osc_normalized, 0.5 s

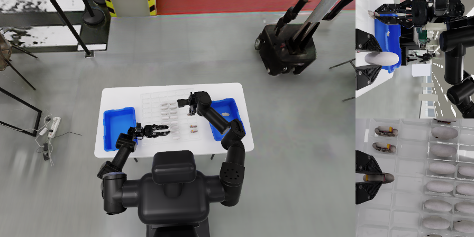R 532 -146 97, -2 10 -99, 99 16 0, 13. L 384 26 165, 2 -100 0, -100 -2 0, 22. Camera 6 -22 1328, 37 -2 -93, -5 -100 0

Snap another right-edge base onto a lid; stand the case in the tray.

[-0.279, 0.144, 0.233, 0.584, 0.055, -0.038, 1.00, 0.000, 0.000, 0.000, 0.000, 0.000, 0.000, 1.00]
